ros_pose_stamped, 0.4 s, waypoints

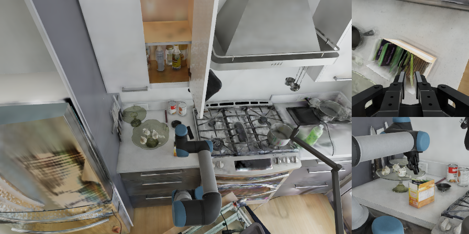R 381 -40 213, 33 -19 -92, -92 13 -36, 14. Camera -434 442 1503, 59 -32 -74, -48 -88 0
pose: {position: {x: 0.3805, y: -0.0402, z: 0.2129}, orientation: {x: -0.634, y: 0.748, z: -0.184, w: 0.067}}
gripper: {position: 0.0137}

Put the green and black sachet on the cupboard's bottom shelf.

pose: {position: {x: 0.3806, y: -0.0399, z: 0.2090}, orientation: {x: -0.634, y: 0.748, z: -0.183, w: 0.066}}
gripper: {position: 0.0185}
